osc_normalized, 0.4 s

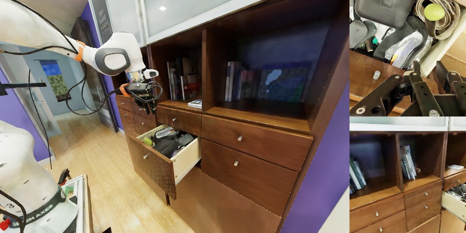R 479 19 0, 22 10 -97, -57 82 -4, 29. Camera 237 -523 188, 55 75 -36, 79 -61 -8

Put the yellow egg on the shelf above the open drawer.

[-0.041, 0.015, -0.103, -0.013, 0.090, -0.417, -0.21]
